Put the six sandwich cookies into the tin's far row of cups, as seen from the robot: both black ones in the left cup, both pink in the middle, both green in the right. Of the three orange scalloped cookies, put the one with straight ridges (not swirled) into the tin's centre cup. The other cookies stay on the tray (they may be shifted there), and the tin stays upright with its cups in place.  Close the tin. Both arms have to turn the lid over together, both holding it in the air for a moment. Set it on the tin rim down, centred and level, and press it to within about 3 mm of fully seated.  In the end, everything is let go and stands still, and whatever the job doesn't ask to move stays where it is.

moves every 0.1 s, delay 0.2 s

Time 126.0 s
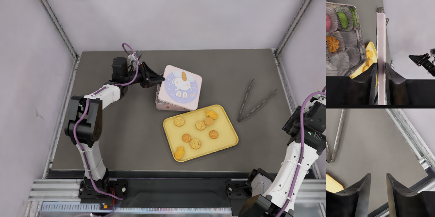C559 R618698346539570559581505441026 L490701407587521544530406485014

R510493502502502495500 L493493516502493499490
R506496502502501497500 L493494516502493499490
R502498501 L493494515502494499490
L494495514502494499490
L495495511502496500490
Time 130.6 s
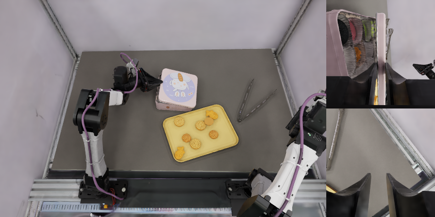C559 R622696346546566560579501439026 L487717414585516550525404489014

L495506507499500496490
L498505508499500496490
L498508508496499495490
L497509508495499495490
L497509507494499496490
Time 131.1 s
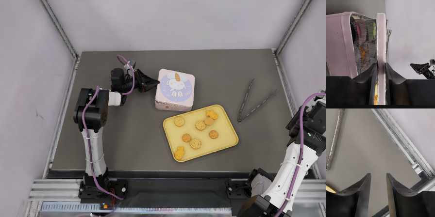C559 R622696346546566560579501439026 L484719416586513550520403491014

L497507506494499497490
L498504506498499497490
L498505506499499496490
L497507506499500495490
L497506506499499495490
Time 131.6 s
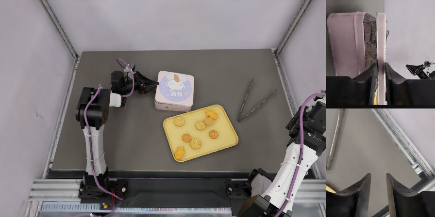C559 R622696346546566560579501439026 L483723416586512550515401497014

L498503506
L498500505
L499499505
L499498505
L499499505
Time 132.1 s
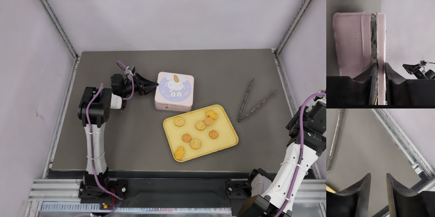C559 R622696346546566560579501439026 L482725416587508549510401498014

L499499505
L499498505
L499498505
L499499504
L500499503
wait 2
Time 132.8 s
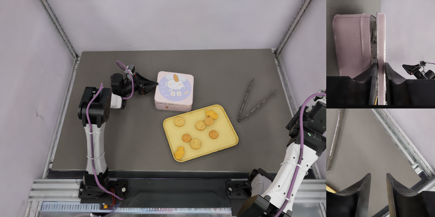C559 R622696346546566560579501439026 L482725417587508549510401498014

hold
L500499501500500501514
L500498501500500501509
L492497501501500501508
L483499501
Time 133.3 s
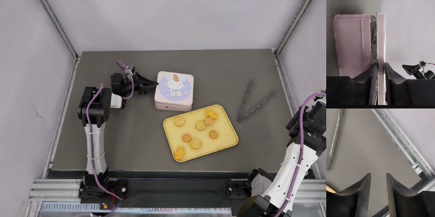C559 R622696346546566560579501439026 L482725417587508549510400499019

L474496500
L469491500
L469477498502503500519
L471462496503505500519
L478455494504506500522
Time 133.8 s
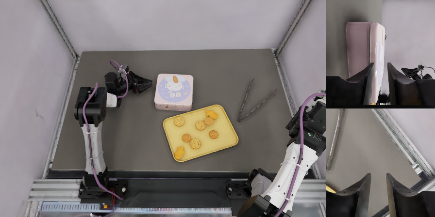C559 R622696346546566560579501439026 L473726420584509553510401501025

L483452493505506501509
L492463491505506501506
L500478490503506501500
L503489489502505501500
L504492490501505501500
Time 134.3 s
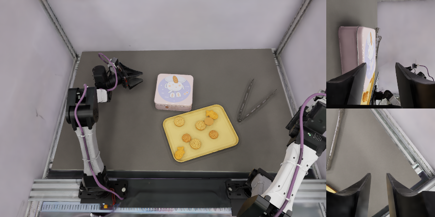C559 R622696346546566560579501439026 L464715422584508554510400500050

L504491491502504501500
L504490491503504501500
L504489493504504501500
L503490494503503500500
L503495495
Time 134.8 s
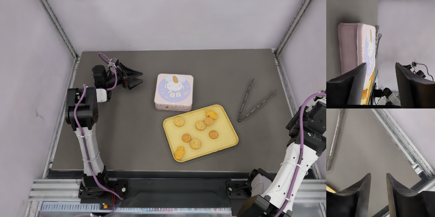C559 R622696346546566560579501439026 L464714421585509552510401501050

L502501497
L502504499
L501504499
L501504499
L501504499
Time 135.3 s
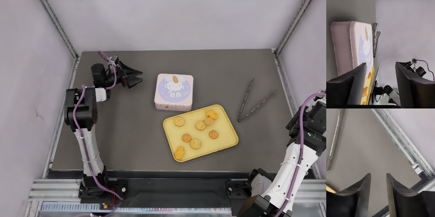C559 R622696346546566560579501439026 L464712420586508550510401497050

L501503500
L501502500
hold
hold
hold
hold
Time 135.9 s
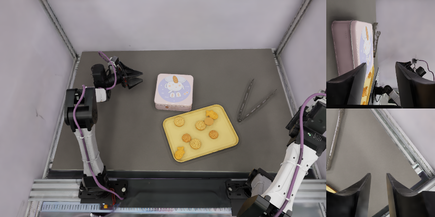C559 R622696346546566560579501439026 L464712419586508550510401498050

L500502501
L500502501
L500502501
L499502501
L499502501
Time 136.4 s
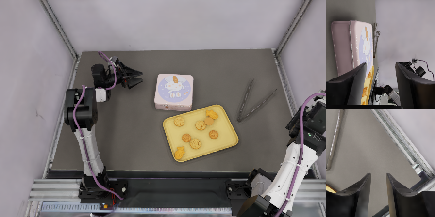C559 R622696346546566560579501439026 L464712419586507550510401498050

L504502500502500505500
L509501499504501510500
L516500498507503519491
L522494497512505526491
L527485497517507533486
L528483496520508537492
L527490494518508540488
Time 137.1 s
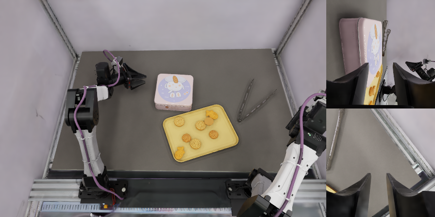C559 R622696346546566560579501439026 L469715419586519548524403495040

L525498492516508542493
L522503491515507543488
L520503490515507543492
L517498490516507543488
L515493492517507543492
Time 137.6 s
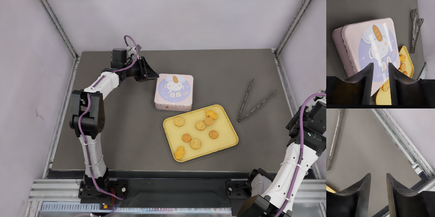C559 R622696346546566560579501439026 L483711418577545545561426471023

L512490495518507543490
L510491496518507543494
L508496497517506542489
L508503497515505541493
L512521497509503531500
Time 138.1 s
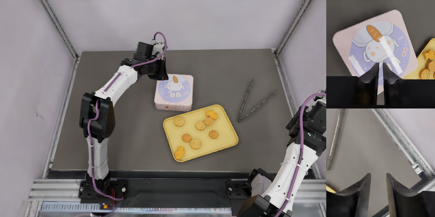C559 R622696346546566560579501439026 L494706416556567550581469451004

L515534497504501522500
L508542499500499513500
L502541502500498508500
L496536506501498505500
L496531507502498503500
